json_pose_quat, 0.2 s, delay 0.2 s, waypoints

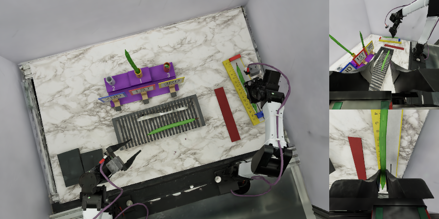R 334 -455 87, 37 3 -93, 12 -99 2, 17. L 245 96 298, 39 -92 0, -92 -39 0, 49. Camera 236 -21 1342, 11 -3 -99, -27 -96 0
{"right": {"position": [0.334, -0.455, 0.087], "rotation": [0.002, -0.980, -0.063, -0.189], "gripper": 0.017}, "left": {"position": [0.245, 0.096, 0.298], "rotation": [0.391, 0.589, -0.391, 0.589], "gripper": 0.049}}

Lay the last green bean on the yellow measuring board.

{"right": {"position": [0.348, -0.484, 0.093], "rotation": [-0.019, -0.965, -0.089, -0.247], "gripper": 0.000}, "left": {"position": [0.245, 0.096, 0.297], "rotation": [0.391, 0.589, -0.390, 0.589], "gripper": 0.050}}
